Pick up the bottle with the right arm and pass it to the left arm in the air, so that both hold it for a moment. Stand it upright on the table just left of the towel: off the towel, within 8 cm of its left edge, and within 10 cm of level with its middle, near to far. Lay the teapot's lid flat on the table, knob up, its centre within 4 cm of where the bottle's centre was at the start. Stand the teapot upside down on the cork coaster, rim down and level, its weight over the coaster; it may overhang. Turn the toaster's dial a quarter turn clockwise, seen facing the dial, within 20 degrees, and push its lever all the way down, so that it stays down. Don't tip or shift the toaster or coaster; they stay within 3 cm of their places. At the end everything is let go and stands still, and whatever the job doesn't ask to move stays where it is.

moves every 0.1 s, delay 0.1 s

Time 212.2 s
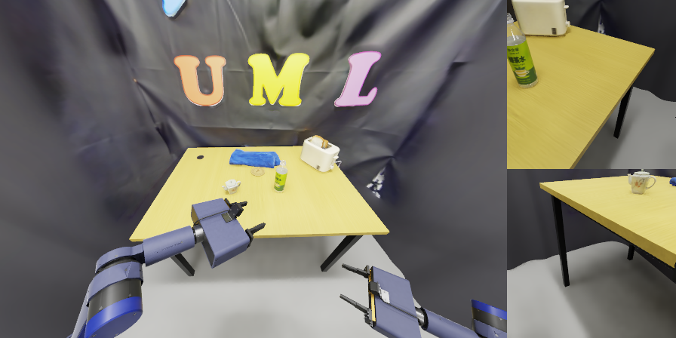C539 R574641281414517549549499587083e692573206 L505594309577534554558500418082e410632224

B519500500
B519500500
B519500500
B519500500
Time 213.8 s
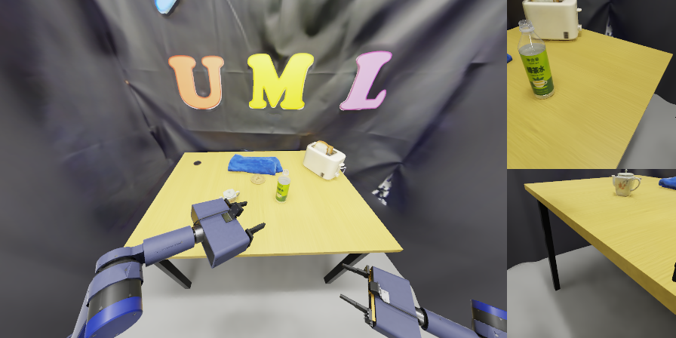C539 R571638282415517549550499587083e688569207 L502590310577535554557500418082e406629226

B519500500
B519500500
B519500500
B519500500
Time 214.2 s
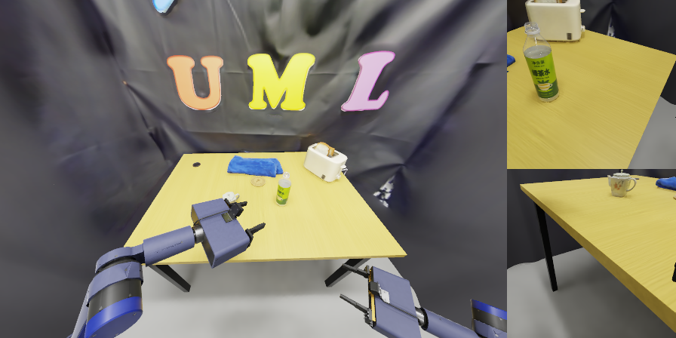C539 R571641283415517549550499587083e689572208 L502593311577535554557500418082e406632227

B519500500
B519500500
B519500500
B518500500
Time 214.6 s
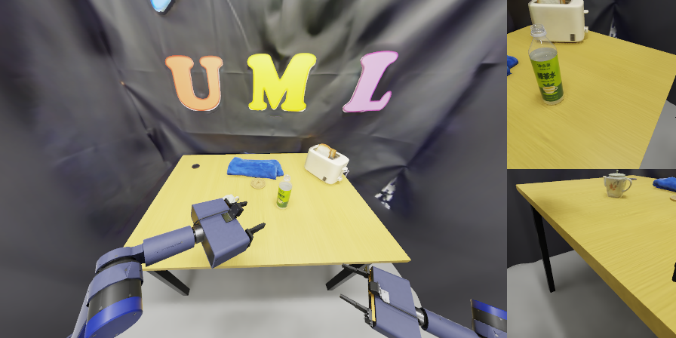C539 R570641282415517549550499587083e688572207 L501594310577535554558500418082e406632226

B518500500
B518500500
B519500500
B519500500
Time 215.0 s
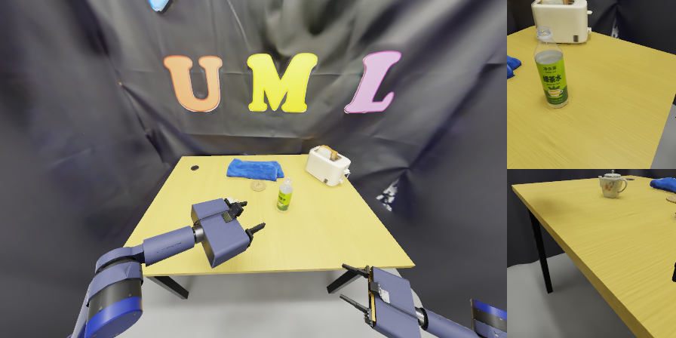C539 R571638283415517550551499586083e688569207 L502590312577535553557500418082e406629228

B519500500
B519500500
B519500500
B519500500
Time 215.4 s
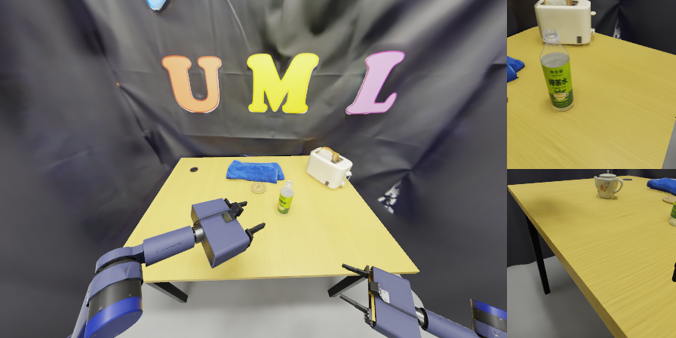C538 R567637278416517551552499586083e683568201 L498589308578535552556500417082e401628226

B519500500
B519500500
B519500500
B519500500
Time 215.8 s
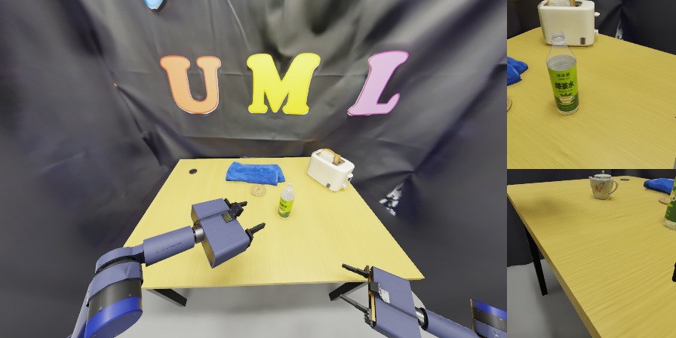C540 R570642282414517549549499587083e688573208 L501594310577535554558500418082e406633225

B519500500
B518500500
B518500500
B518500500
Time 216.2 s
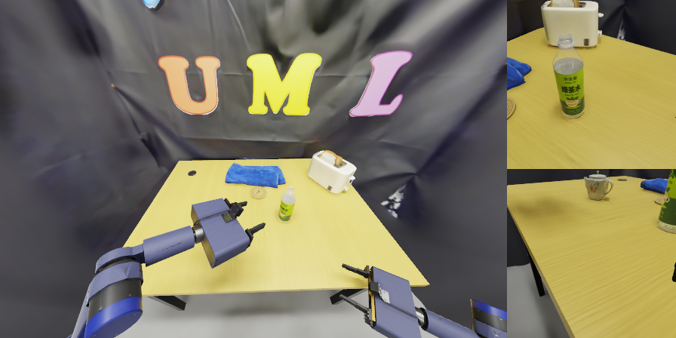C539 R571639284414517547548499588083e689570211 L501591311576535555559500419082e407630225

B519500500
B519500500
B519500500
B519500500
